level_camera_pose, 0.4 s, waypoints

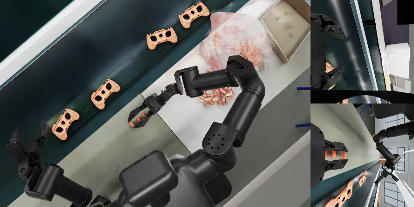R -104 1318 -31, -68 38 -62, -67 -1 74, 30. L -548 1239 -32, -28 60 75, 94 3 33, 108. Camera 1350, 0 100 5, 100 0 0
R474829242432538438433499574030 L363810242472560575594503533108

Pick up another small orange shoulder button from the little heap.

R474833241428534440436500577026
